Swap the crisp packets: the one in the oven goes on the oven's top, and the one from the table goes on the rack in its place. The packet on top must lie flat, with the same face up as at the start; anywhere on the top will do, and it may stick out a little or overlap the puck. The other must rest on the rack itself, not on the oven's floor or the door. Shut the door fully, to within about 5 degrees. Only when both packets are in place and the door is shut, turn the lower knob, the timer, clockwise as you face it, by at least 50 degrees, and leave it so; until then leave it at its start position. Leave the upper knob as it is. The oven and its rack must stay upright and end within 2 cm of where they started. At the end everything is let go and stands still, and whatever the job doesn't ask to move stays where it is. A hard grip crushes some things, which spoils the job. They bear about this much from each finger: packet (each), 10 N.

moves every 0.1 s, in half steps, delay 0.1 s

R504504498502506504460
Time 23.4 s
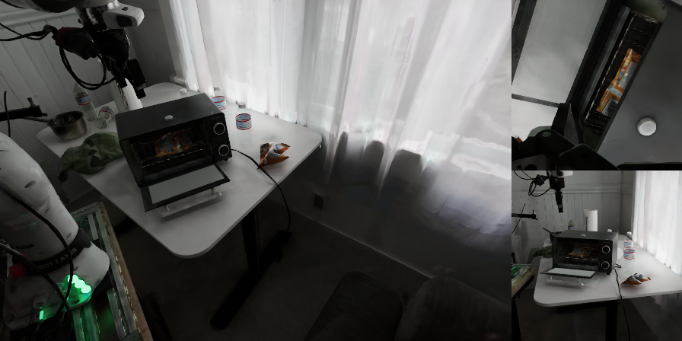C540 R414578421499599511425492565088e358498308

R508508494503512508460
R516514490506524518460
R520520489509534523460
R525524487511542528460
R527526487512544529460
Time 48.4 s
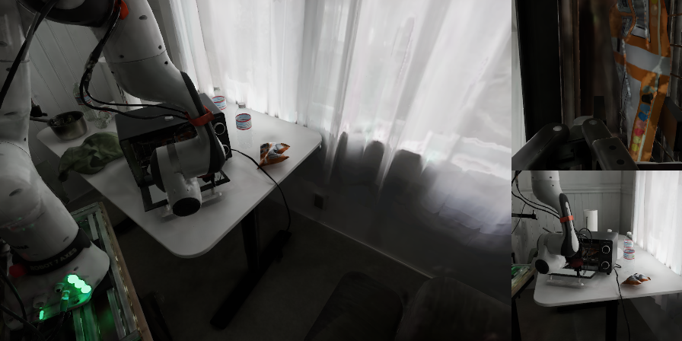C540 R423633440466511594504599490043e425508367

hold
hold
hold
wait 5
R499508502499500502470
R499512502499500502470
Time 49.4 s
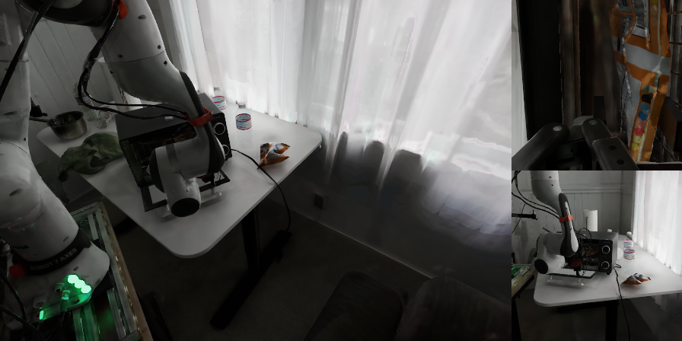C540 R423633440466511594504599490041e425508366

R499518502499500502473
R500524503499500502483
R500524503499500502493
R500522503
R502520504
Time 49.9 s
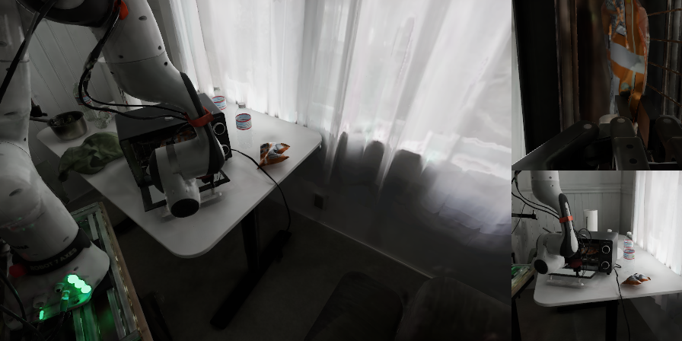C540 R422633440466511594504599490013e426508367

R503518505
R503518505
R503518505
R503516505
R503512508
R502508507
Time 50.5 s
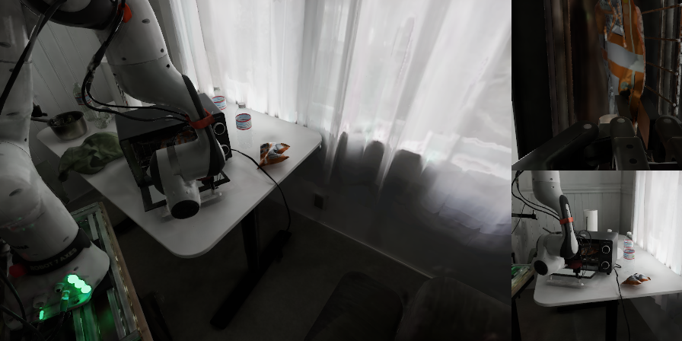C540 R422635439466511593503599489013e426509368

R500502506
R499498504
R497496503
R497494503
R497494503
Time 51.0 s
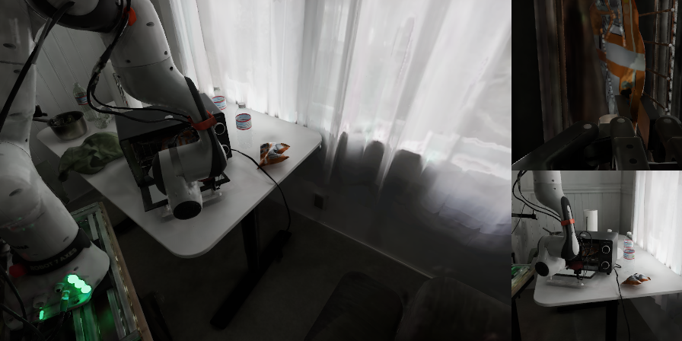C540 R423636440466512593503599489013e427510369

R499494502
R500496500
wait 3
R501502496
R501506493498500499500
R505508488497500497500
R507512482494500498500
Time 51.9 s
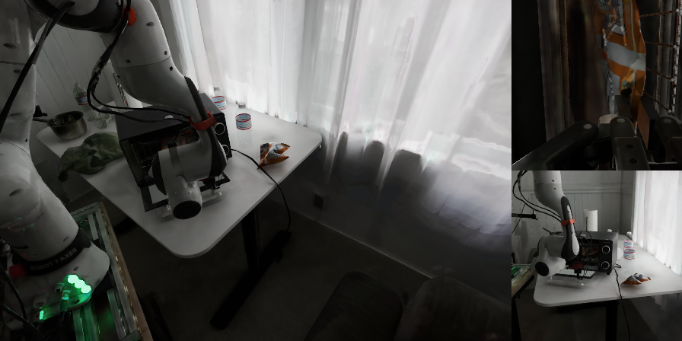C540 R423636440466511593504599490013e427510369

R510514477490500497500
R512516471488500495500
R508514472490500497500
R506510471490498497500
R505510470488498495500
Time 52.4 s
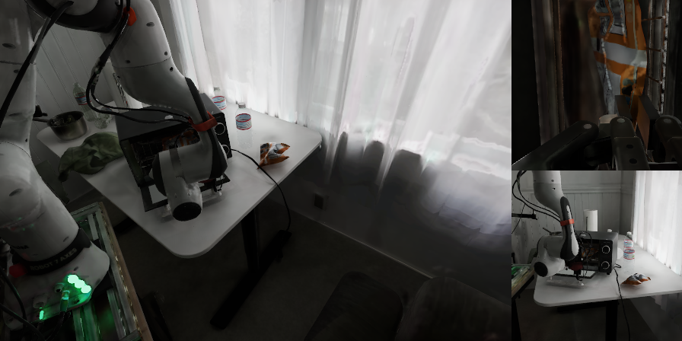C540 R425637439468513594504599488013e428510368

R503508469487496497500
R505506467485496495500
R505504467485496495500
R505500470487496497500
R501498474490496497500
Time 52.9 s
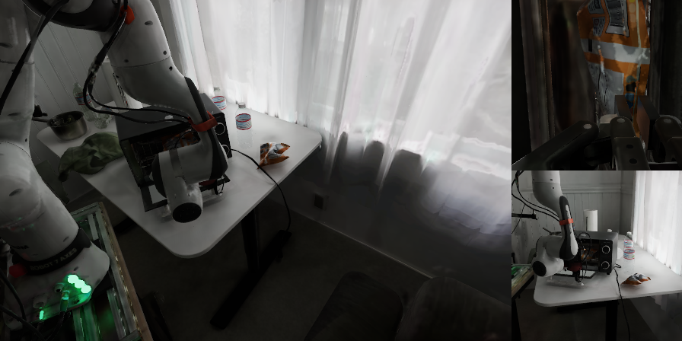C540 R426639436468517593506599484013e427510367

R498498480491496498500
R497498482492496501500
R499498483492496501500
R499500483492498501500
R500496487494498500500
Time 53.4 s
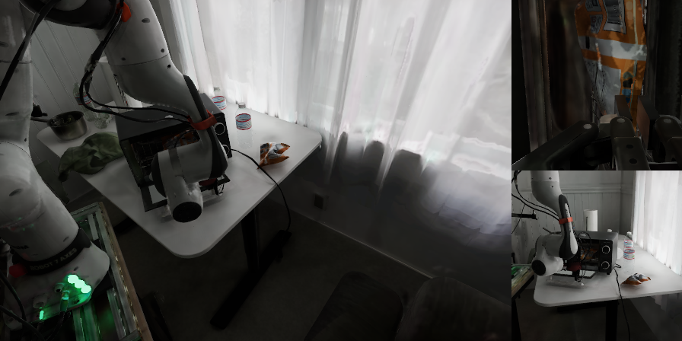C540 R426639434468519593507598482013e426508366

R499496492
R500496494
hold
hold
hold
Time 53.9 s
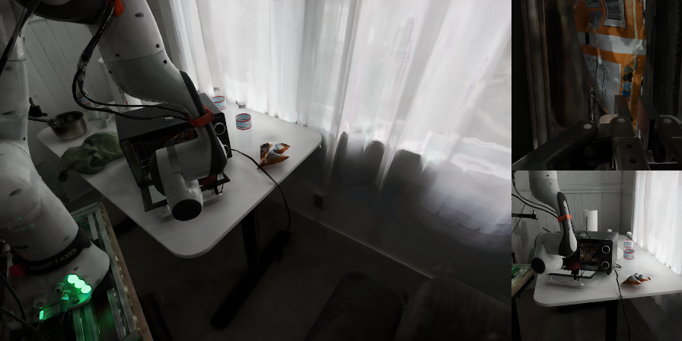C540 R426639433467521592507598480013e425507365

hold
hold
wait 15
R504496501503498490487
R506490500507494482487
R508484494510490469490
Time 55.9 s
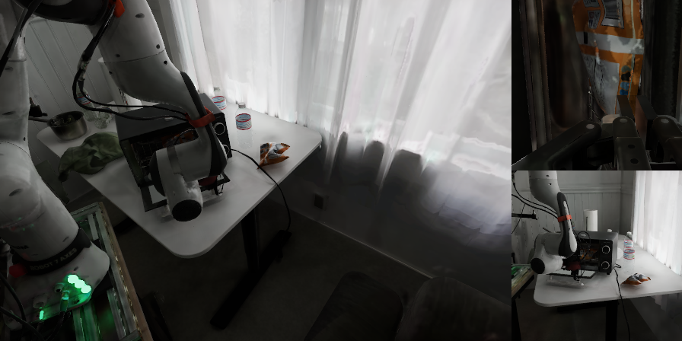C540 R426639433467521592509598481005e425507365

R511478491514488459500
R515470486516486453500
R514464483517486449500
R515462486519486448500
R513462485517486446500
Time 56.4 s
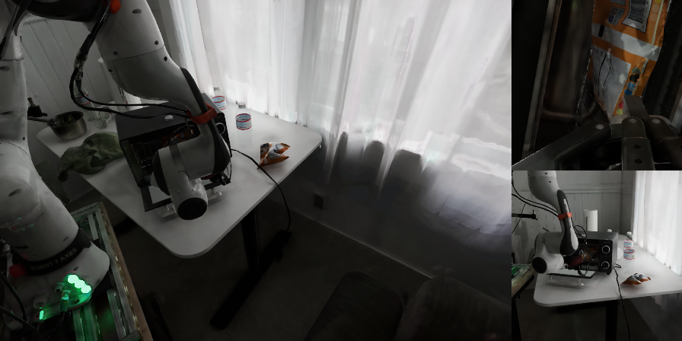C540 R427637431464521591534594491000e425506363

R509466492520486446500
R507472495521486447500
R504478501523488449500
R503482505526488448500
R502484510527488450500
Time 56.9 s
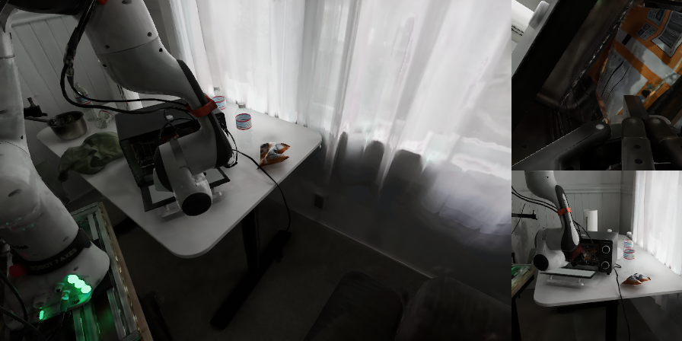C540 R429633431463521590562578508000e423504361

R504482514529488451500
R503482515530488452500
R501484517530488452500
R501488517532488454500
R501492517531488455500
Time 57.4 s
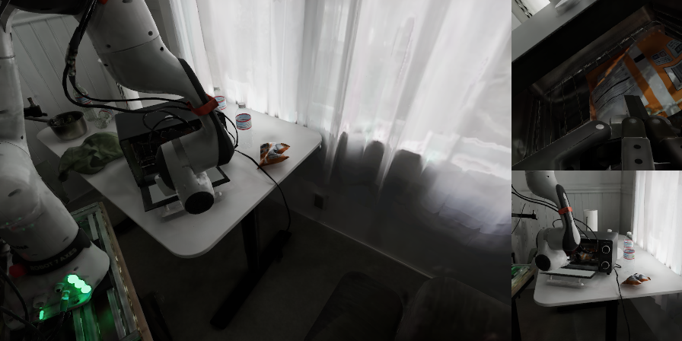C540 R430630433462517591582552524000e423504361

R500494518531486455500
R499494520529486454500
R488496545529488457500
R475498569530490462500
R477500564522494474500
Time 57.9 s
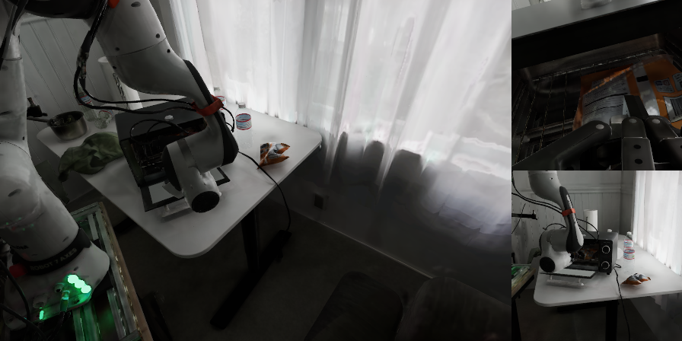C540 R430629436459513590590521538000e425506363

R470506575518496482500
R469508579516500487500
R472508579515500489500
R472508576512500492500
R477508567511502493500
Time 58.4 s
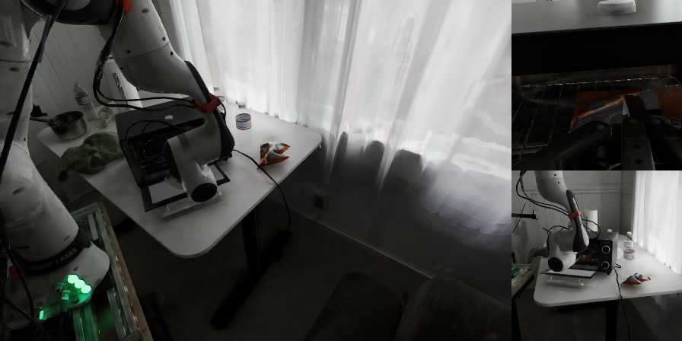C540 R424630449457508590590506543000e425509369

R483508557510502495500
R488506545507504495500
R492508538504504495500
R491508532501504496500
R491510529500504494500
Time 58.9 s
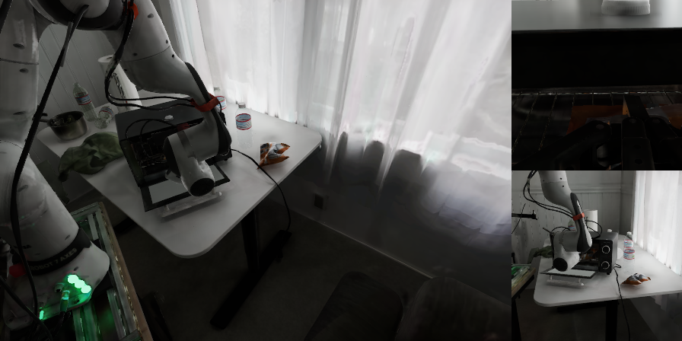C540 R421630457456505590590502544000e425512374

R492510528497504495500
R493514526494504495500
R492518525490502494500
R493518523490502494500
R494514519491502495500
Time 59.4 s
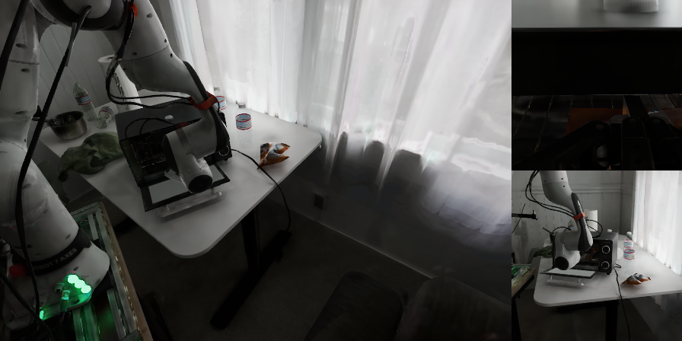C540 R419632460456507590590500544000e424512375

R498510514493504496500
R501508511494504498500
R502506510494504498500
R501504508494504498500
R501504508494504498500
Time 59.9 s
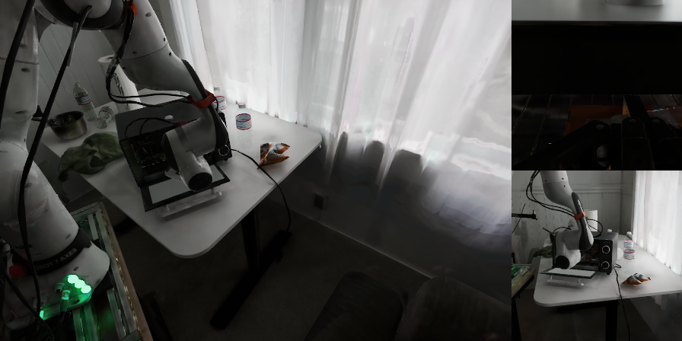C540 R419633461456509590590500544000e423512376

R499504507496504499500
R498502506
hold
hold
R498500496
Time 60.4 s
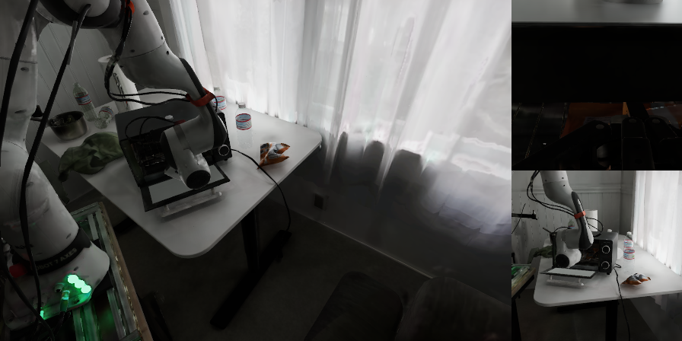C540 R419633463458510590591499542000e422511376

R500500494
R500500494
R500500494
R500500494
R500500494
R500500497
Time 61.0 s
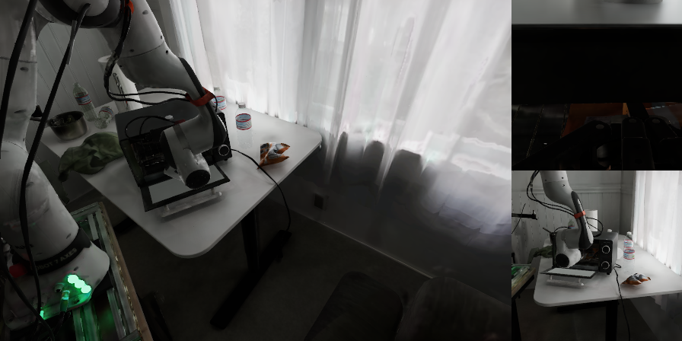C540 R419633463458511590591500542000e422511376

R500500497
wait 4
R503498490498498499500
R506500481
R505502473497494497500
R503504466495492496500
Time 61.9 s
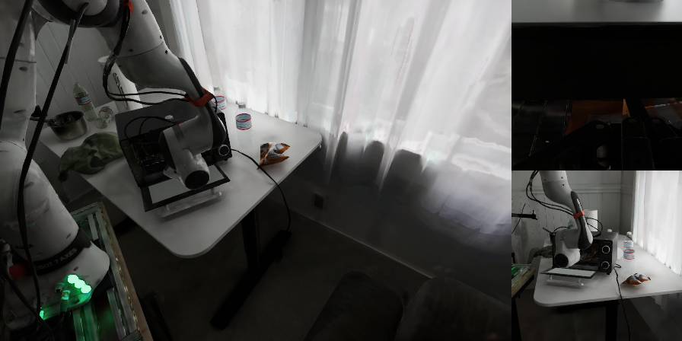C540 R419633461458511590591500542000e422511376

R501508472495492496500
R499510473496494499500
R498512475496492499500
R497514473496492499500
R498512472494492498500
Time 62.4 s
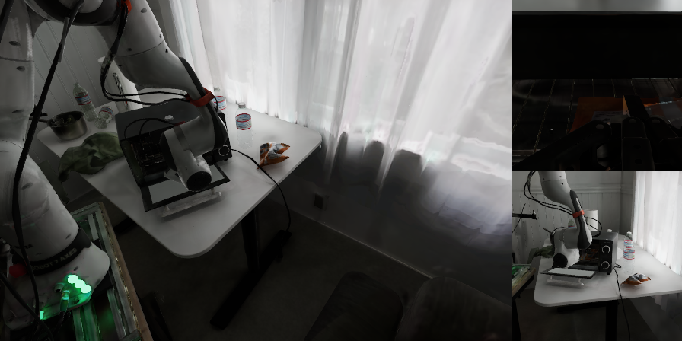C540 R420634458457513589590500544000e422510374

R498510469494492498500
R498510469494492498500
R497508476496494499500
R497510482496494499500
R495514488497494500500
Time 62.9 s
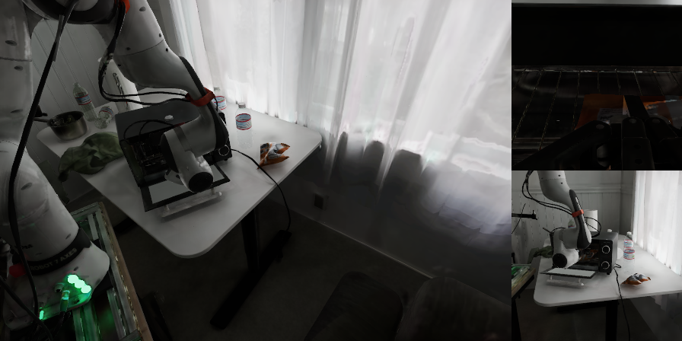C540 R420634455456515588589499545000e422509373

R496516489497494500500
R500500500500500500500
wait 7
R502500494
R505500491
R506500487
R509502484
R505488485
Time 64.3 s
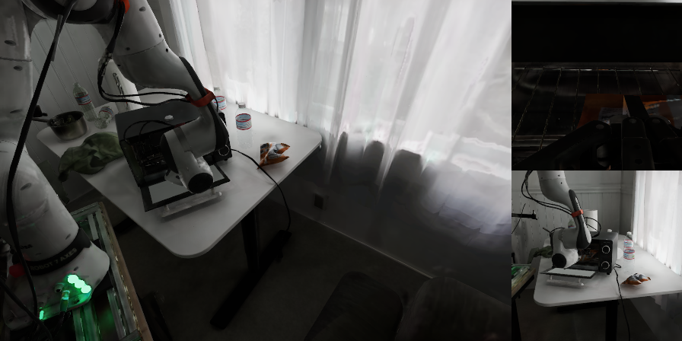C540 R421634454456515589590500544000e422509372

R502474489
R502464486499496502500
R503456484499496504500
R511458465494498513500
R521466444489500522500
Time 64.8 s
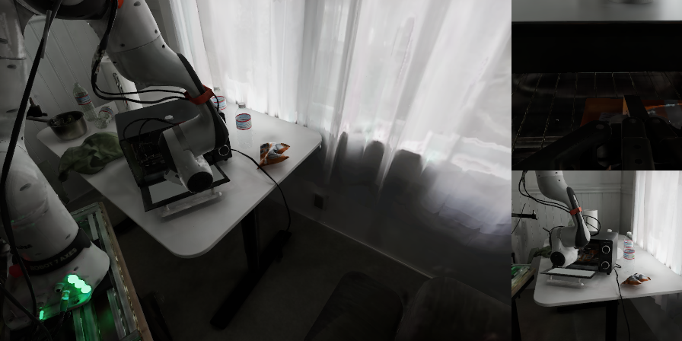C540 R422631452457516589590502543000e421507370

R530474425484502531500
R537476413484502537500
R529476430488502532500
R522474440490504536500
R515476449488506542500
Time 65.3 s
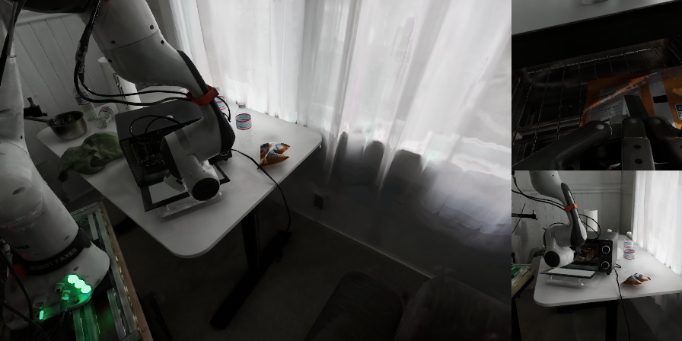C540 R430630439458519589590522538000e422504363

R505478460485508545500
R500480469484512547500
R497480476484514547500
R496482480484516547500
R497484482484516547500
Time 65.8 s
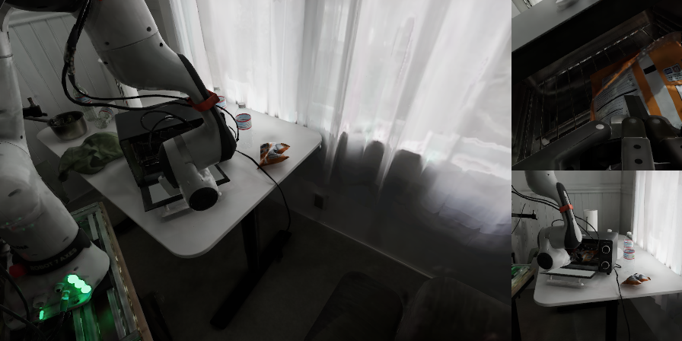C540 R432630432461520590583550525000e422503360

R502488483481518547500
R506490484479520546500
R509492484478522544500
R507490485479522543500
R507490485479522543500
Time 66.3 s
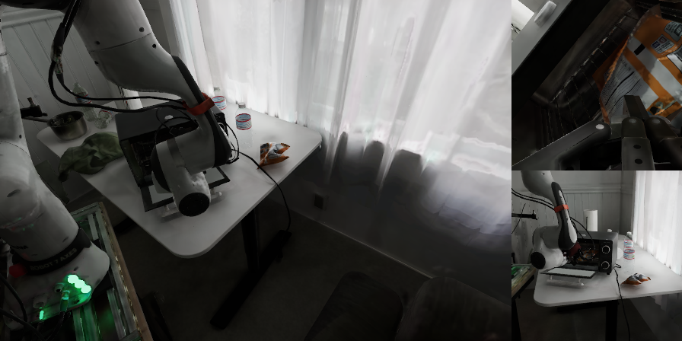C540 R432631428466523591566575506000e421501358

R507490485481520544500
R509490484481520544500
R509494487479520543500
R508496488479522543500
R504506498482518540500
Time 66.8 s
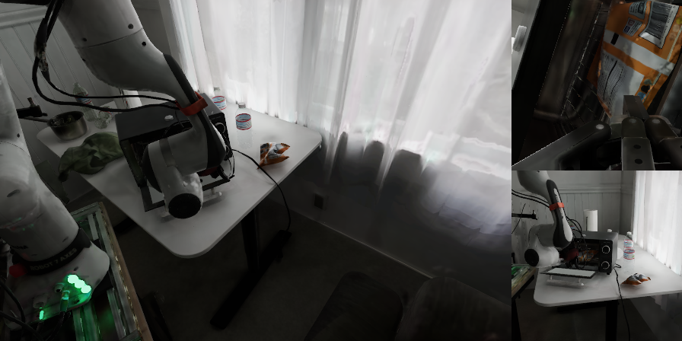C540 R432633425471528592542590485000e418499355

R500512506484516537500
R498516511490512531500
R494520516492508525500
R493522518493504520500
R494524519493502518500
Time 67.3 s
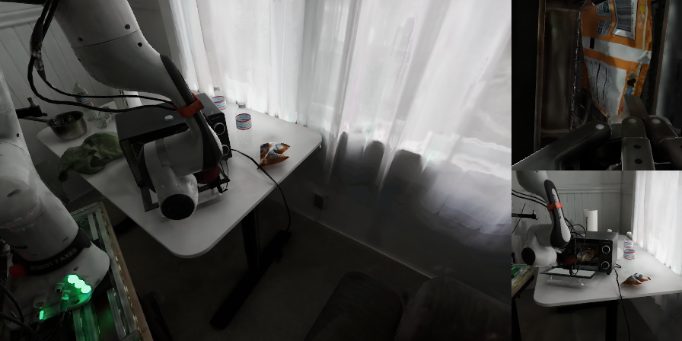C540 R433635424475531592520594473000e418499355

R496524520495502515500
R500522521495502515500
R500524521495500515500
R503518521498498509500
R506514521
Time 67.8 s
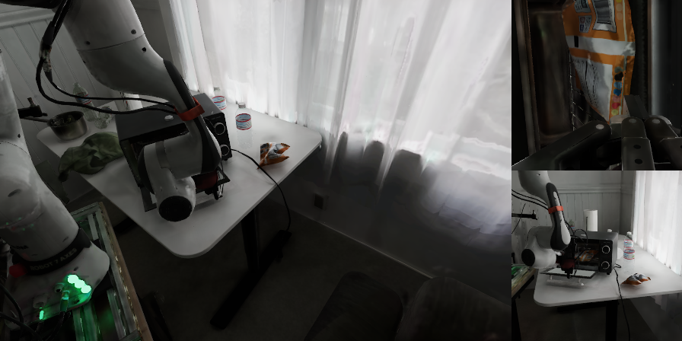C540 R431639424475533591510594469000e419500357

R506510521
R506508521
R506506521
R506506521
R506506518
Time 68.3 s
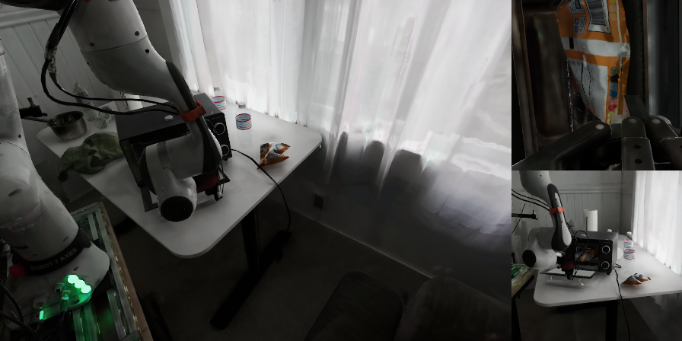C540 R431639425475533591509594468000e420501358

R504504511
R500502506
hold
R500496500
R500494500
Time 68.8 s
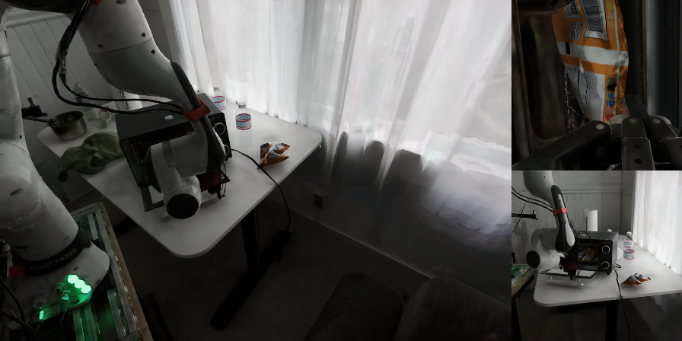C540 R432641427473533590509594468000e421502360

R500492500
R500492500
R501494498
R501494498
R501496498
R501496496
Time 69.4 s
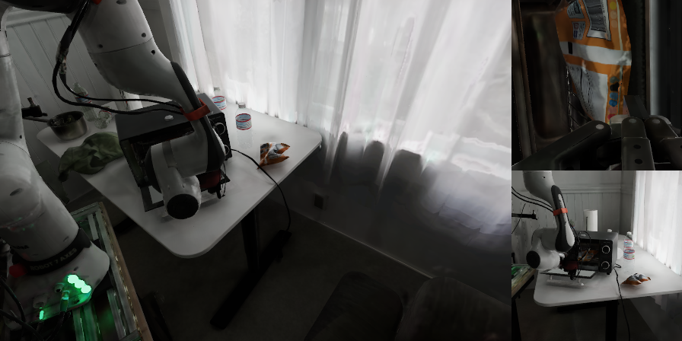C540 R432640427473533591509595469000e421503360

R501498496
R501498496
R501498496
R500498497
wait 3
R497498500500500500540
R496498502500500500540
R495498506500500500540
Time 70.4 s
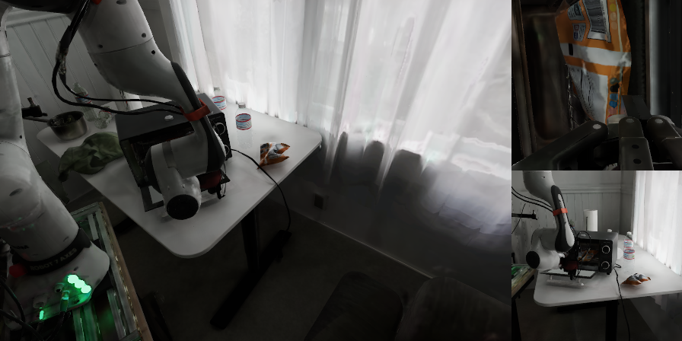C540 R432640427473532591509595469008e421503360

R497498510500500500537
R493498523503500500528
R487498536506500502519
R482500545509500502509
R478506550509500502500
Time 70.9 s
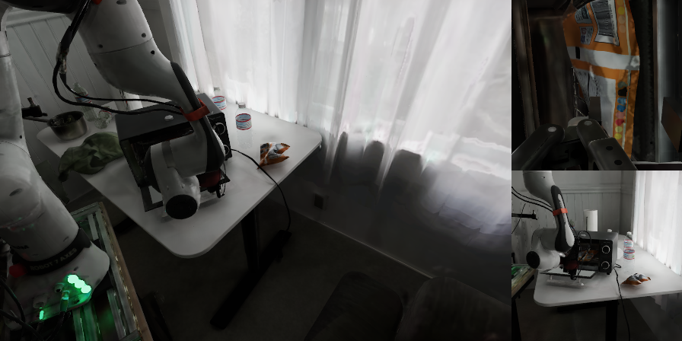C540 R432639429475530592507595471049e421503361

R483514538507498501500
R486518535507498501500
R490520533
R493520536506498500500
R493520533
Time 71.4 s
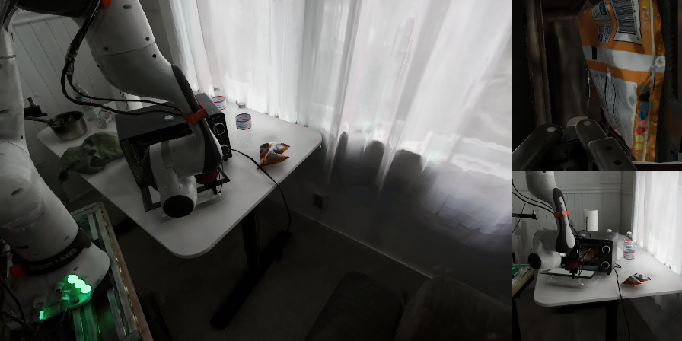C540 R429638434475524594505597476049e422504363

R493518533503496500500
R491518532504498501500
R491518532
R491520529
R492520525
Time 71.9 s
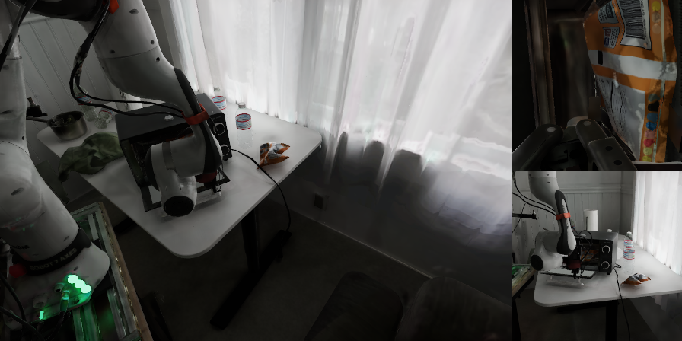C540 R428638438476521595504598479049e423506365

R495518522
R496516517
R497516516
R495516515
R495516515
R494516513
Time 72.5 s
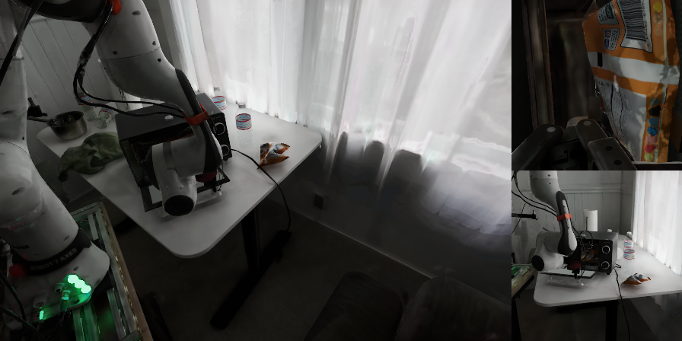C540 R428638439476521595504598479049e423506366

R497514510
R499508504
hold
hold
R501496498
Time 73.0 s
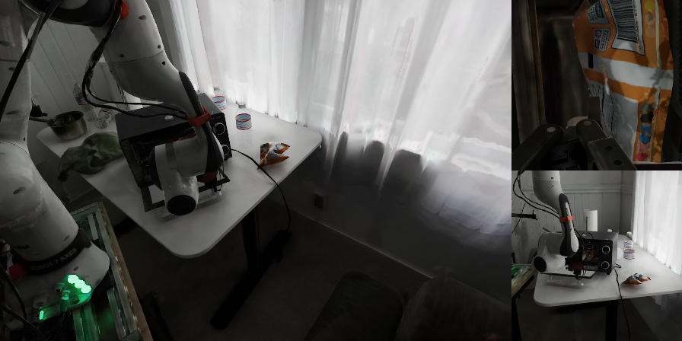C540 R427641441474521594505598479049e424508368

R501496498
R501496498
R501496498
R501496498
R501496498
R501496498
R500496497
R500496497
R500496497
R500496497
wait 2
R498500496
R498500496
hold
